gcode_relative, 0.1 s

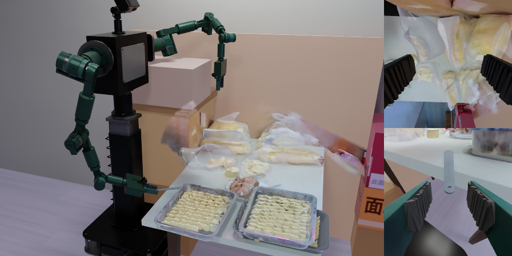R 187 -117 5, 78 50 -37, 54 -84 -1, 41. L 362 478 453, -1 -1 -100, -5 100 -1, 80. Camera 960 -1608 967, -33 88 -34, 94 35 0

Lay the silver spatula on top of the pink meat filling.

T1 G91 G1 X1.4 Y0.5 Z0.5 A-0.2 B0.3 C0.4 S42.3
